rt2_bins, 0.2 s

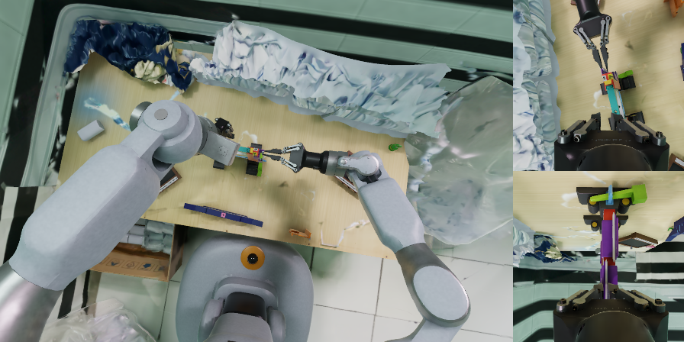R 583 12 175, 4 98 -21, -100 3 -1, 8. L 585 108 299, 16 -19 -97, -94 28 -21, 17. Camera 473 15 987, 6 2 -100, 15 -99 -1

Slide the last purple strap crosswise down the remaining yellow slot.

0 128 128 128 129 128 128 203 128 128 128 128 128 128 213
